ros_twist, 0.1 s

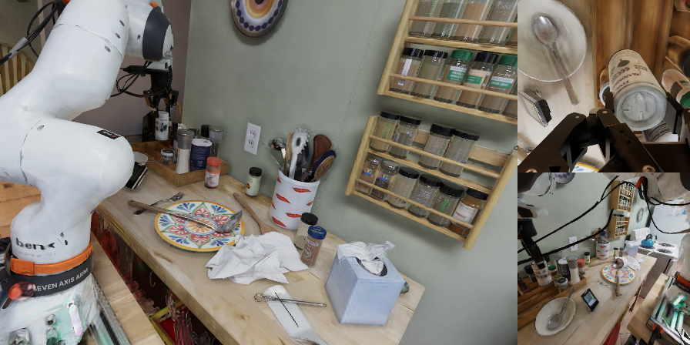R 476 548 224, 5 -10 -99, 100 9 4, 48. Camera -88 -514 523, 69 62 -38, 71 -68 18

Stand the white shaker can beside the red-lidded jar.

twist: {linear: {x: 0.000, y: 0.000, z: -0.003}, angular: {x: -0.02, y: -0.02, z: 0.02}}
gripper: {position: 0.009}
